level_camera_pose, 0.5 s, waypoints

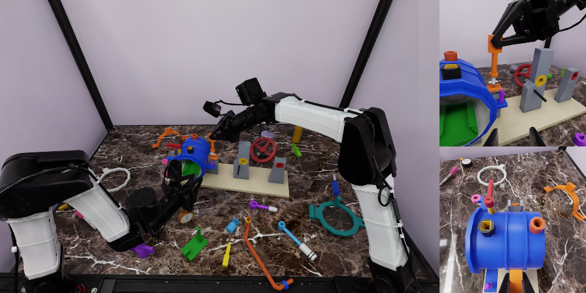R -32 440 578, -81 57 15, 17 -1 98, 9. L -85 503 442, 58 0 81, 81 -13 -58, 30. Camera 634, -1 65 76, 100 2 0
R492610395419557515517499598009 L479626361558500581581487442030

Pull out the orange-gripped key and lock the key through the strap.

R492607395420558515518500598000
